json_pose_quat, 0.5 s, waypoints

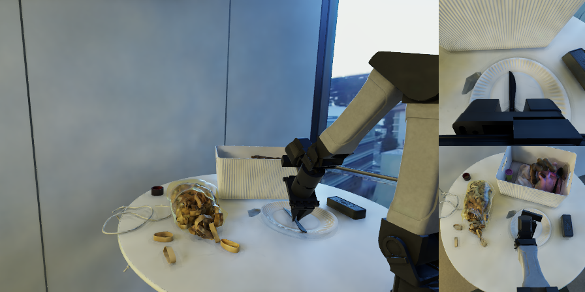R 302 -144 21, 49 -42 -77, -66 -76 0, 11. Camera -42 478 336, 74 -66 -16, -66 -75 3
{"arm": {"position": [0.302, -0.144, 0.021], "rotation": [0.117, 0.880, -0.330, 0.320], "gripper": 0.011}}

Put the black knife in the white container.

{"arm": {"position": [0.296, -0.152, 0.091], "rotation": [0.119, 0.880, -0.329, 0.320], "gripper": 0.000}}
